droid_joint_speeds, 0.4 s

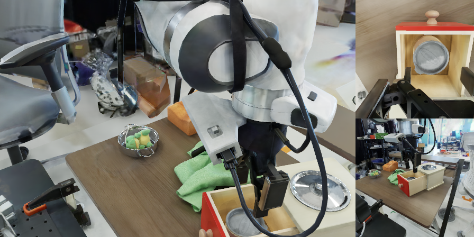R joints -13 22 0 -122 -1 144 6, 560 -138 127, -1 0 -100, 32 95 0, 71. Camera 235 -422 546, 46 70 -54, 84 -55 0

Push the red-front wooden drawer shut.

[0.03, -0.28, -0.01, -0.52, -0.04, 0.39, 0.04, 0.69]
